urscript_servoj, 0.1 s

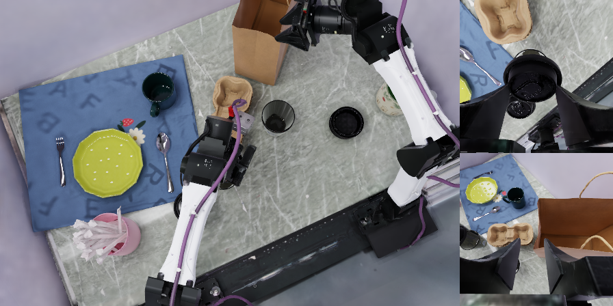R joints 4 106 118 -43 -43 -19, 465 -162 360, 57 73 -38, 77 -64 -5, 40. L joints -38 97 92 -63 8 11, 272 69 194, 22 -34 -91, -78 -63 5, 73. Camera 66 139 1309, 20 -8 -98, -42 -91 -1
servoj([0.0739, 1.8569, 2.0633, -0.7592, -0.7459, -0.3296]) # right
rq_move(139) # right
servoj([-0.6670, 1.6884, 1.6037, -1.0988, 0.1358, 0.1863]) # left
rq_move(41) # left

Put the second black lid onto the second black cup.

servoj([0.1223, 1.9300, 2.1476, -0.7463, -0.6706, -0.3259]) # right
rq_move(138) # right
servoj([-0.6796, 1.7567, 1.6359, -1.2070, 0.0729, 0.1641]) # left
rq_move(50) # left
